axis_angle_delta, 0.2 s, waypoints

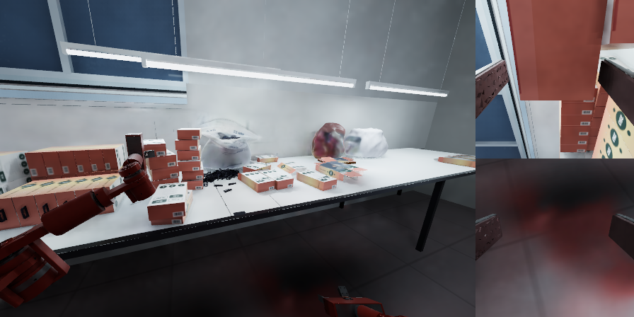R 610 -399 -334, 73 1 -68, 1 -100 -1, 94. L 777 415 253, 90 43 0, 0 1 -100, 78. Base. Camera 91 1 383, 97 0 -23, 0 -100 1

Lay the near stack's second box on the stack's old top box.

right position: -0.1 -0.1 -0.1; rotation: -0.74 0.63 -0.21 0.1
left position: 0.4 0.2 0.0; rotation: -0.80 0.60 0.02 0.3; gripper: 4.4
base: 0.0 0.0 0.1
